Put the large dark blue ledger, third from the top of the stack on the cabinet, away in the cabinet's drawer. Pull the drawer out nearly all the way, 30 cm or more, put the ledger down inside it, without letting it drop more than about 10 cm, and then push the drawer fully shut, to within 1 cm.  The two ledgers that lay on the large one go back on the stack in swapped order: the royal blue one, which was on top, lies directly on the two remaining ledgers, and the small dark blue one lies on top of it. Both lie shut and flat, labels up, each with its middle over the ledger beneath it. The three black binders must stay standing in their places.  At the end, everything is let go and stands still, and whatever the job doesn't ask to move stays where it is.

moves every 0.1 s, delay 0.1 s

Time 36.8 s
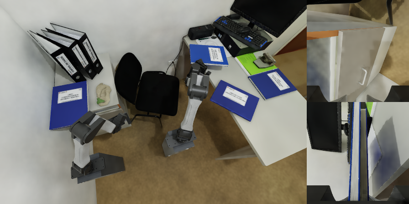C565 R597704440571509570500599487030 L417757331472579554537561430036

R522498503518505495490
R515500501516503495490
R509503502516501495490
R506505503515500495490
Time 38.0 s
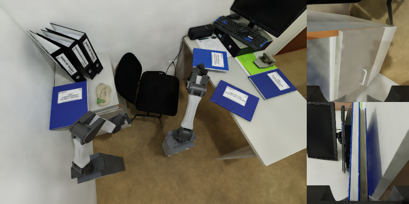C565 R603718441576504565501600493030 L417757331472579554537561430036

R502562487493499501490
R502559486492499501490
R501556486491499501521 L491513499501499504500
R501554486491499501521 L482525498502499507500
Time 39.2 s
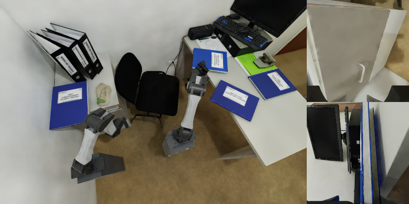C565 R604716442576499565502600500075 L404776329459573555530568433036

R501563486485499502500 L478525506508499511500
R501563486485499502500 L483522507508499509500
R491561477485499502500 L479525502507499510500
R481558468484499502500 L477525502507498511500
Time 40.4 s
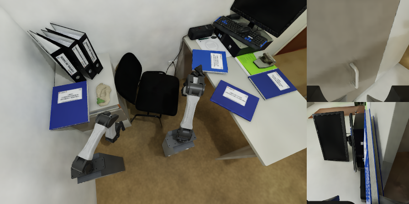C565 R594713429577495564501600507074 L391795331446557562517580442036

R459553466472494499500 L496501497501499503500
R456544469470490495500 L496502495
R457544471466488491500 L497503494
R459549472460486487494 L498502496
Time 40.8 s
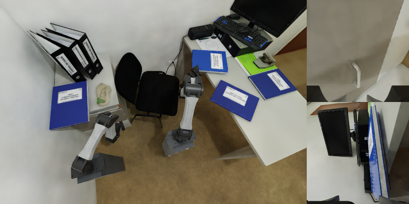C565 R583704422573492568503600508074 L390795330444555562516581443036

R469562478461489489494
R477575485462491492500
R484588489462493495500
R487595488462495496500
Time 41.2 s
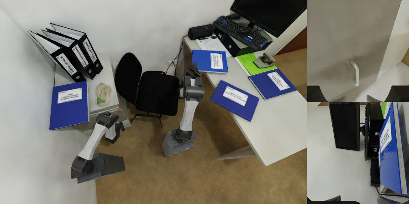C565 R579696420569488571510599507069 L390795330443555562515581443036

R488595488462495497500
R488594488463496497500
R489589490465496498500
R491579492469497499500
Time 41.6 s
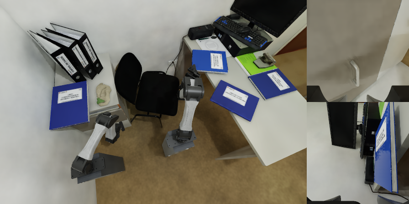C565 R577703419567494574513599496069 L390795330443555562515581443036

R485554490471494496500
R478525487474490492500
R470502485476487489500
R478490491484490491500
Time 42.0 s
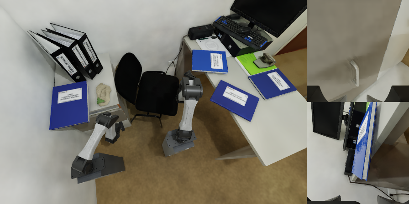C565 R571714414561508579519595475069 L390795330443555562515581443036

R479486493487490492494
R482498491484491492494
R482507487481491492500
R486508490484494494500
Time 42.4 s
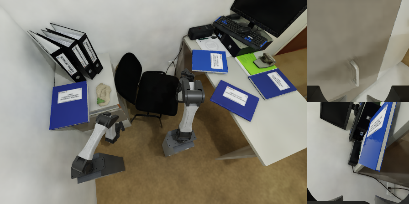C565 R564705413553507584530592473063 L390795330443555562515581443036

R489508491485495495500
R491511491485496495500
R491510490485496495500
R492508490487496496500
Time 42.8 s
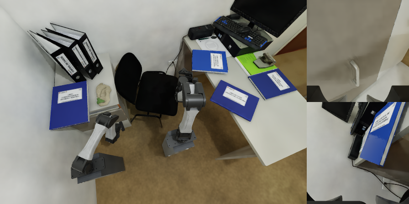C565 R560703412549509587536588470063 L390795330443555562515581443036

R493508491488496497500
R494510491488497497500
R494511491488497497500
R494510490488497497500
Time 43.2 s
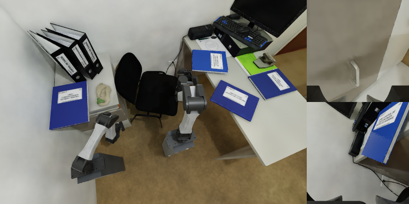C565 R558701412545511588540586469063 L390795330443555562515581443036

R496510491489498498500
R499511492490500499500
R500513493491500499500
R501514493491501500500
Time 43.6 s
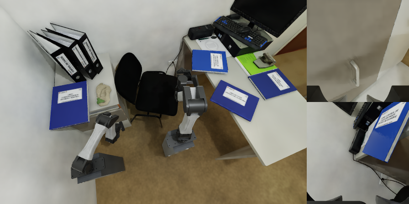C565 R556700411544512589543585468063 L390795330443555562515581443036

R502513493492501500500
R502513493492501500500
R501511494493501500500
R501511495493501500500
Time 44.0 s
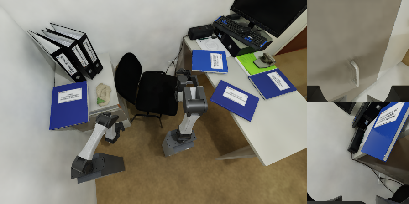C565 R556701410544514589543584466063 L390795330443555562515581443036

R501511496494501500500
R501510497495500500500
R501506498
R501502500
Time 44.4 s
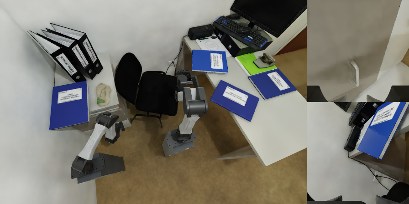C565 R556703409543519588543582462063 L390795330443555562515581443036

hold
R501497501
R501497501
R501497501
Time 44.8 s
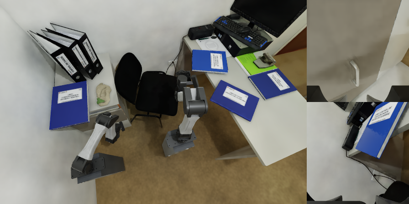C565 R556704409543519588543581461063 L390795330443555562515580443036

R500497501
R500497501
R500497501
R500497501
R500497501
R500497501
R500497501
R500497501
R500497501
R500498501
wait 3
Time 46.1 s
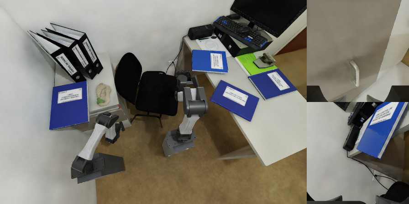C565 R556703409543519588543582462063 L390795330443555562515580443036

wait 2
L494505505
L487510510
L480514513
L477516512
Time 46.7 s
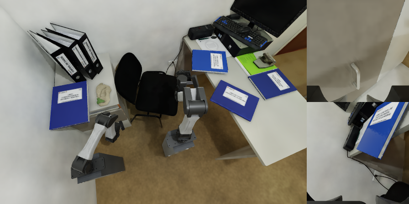C565 R556703409543518588543582462063 L387797333443555561517581444036

L479515510
L484512511
L488509511501503501500
L493505507501503501500
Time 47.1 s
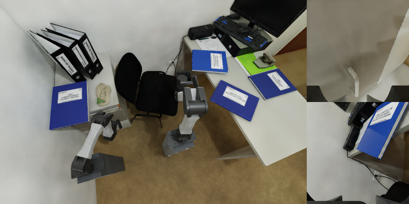C565 R556703409543518588543582462063 L381802336442555560517580443036

L494505505
L494505503
L492506504
L492505504
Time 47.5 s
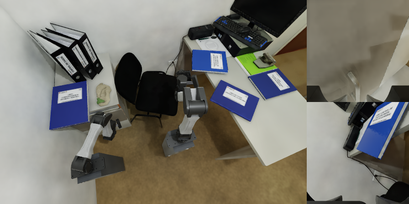C565 R556703409543518588543582462063 L379803339443555562516581443036

L492505503
L492505503
L494505501
L496503499
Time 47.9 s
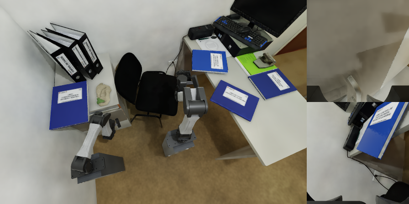C565 R556703409543518588543582462063 L377804340443555562516581443036

L498502498
L498501498501500500463
L498501498501500500463
L498501498501500500478
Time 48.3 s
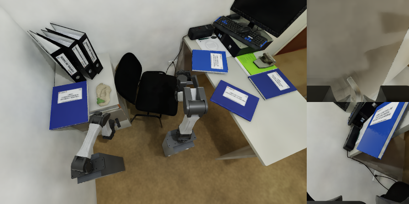C565 R556703409543518588543582462063 L377805340444555562516580443006

L498499499501500501494
L498499499501500501494
L498499499500500501494
L498499499
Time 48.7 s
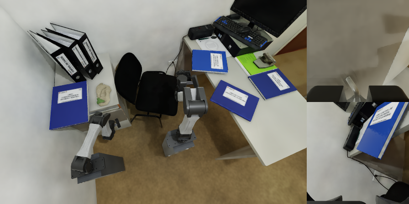C565 R556703409543518588543582462063 L377805340444555563516581444006

L498499499
L498499499
L498500499
L498500499
L498500499
L498500499
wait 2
R491498500500497493500 L503500485
R483496500499493486500 L508500471
R485496500499494487500 L508499473
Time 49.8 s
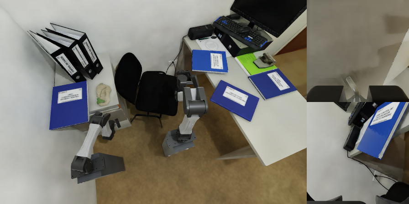C565 R555702409542517589546580463063 L378805340445554564516581444005

R481496499498492483495 L510499461
R481496498498491480495 L513499453500497502494
R477495498498490477500 L514499447500497502494
R474494498498489475500 L516499442500496502494
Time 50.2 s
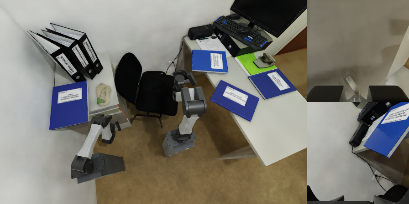C565 R548701410536512592562571466058 L380805330446555564516581444005

R483496498498492481500 L511499455500497502494
R484496498498492480500 L506499471500497502494
R482495498498491479500 L501499486500497501494
R476493499498489476500 L500500495
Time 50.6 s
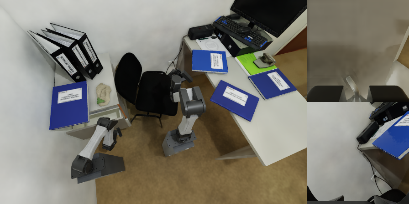C565 R543700410530509595577557470058 L383805320446554564515581444006

R471491499498487475500 L500500496
R472489500499487474496 L500500496499498501536
R474489499499488473500 L500500496499498501536
R474489498499488473500 L500500497499498501531
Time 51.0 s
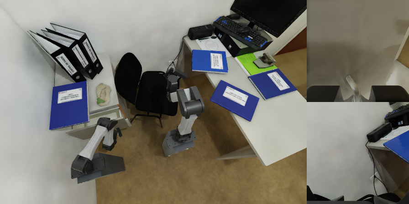C565 R534699410519507598591537480051 L382805319444554563515581444032

R474489498499488473500 L502500500500499499509
R474490498498487473500 L517497503
R475491498497487473500 L532494505
R477492497497488474500 L544490507502501498500
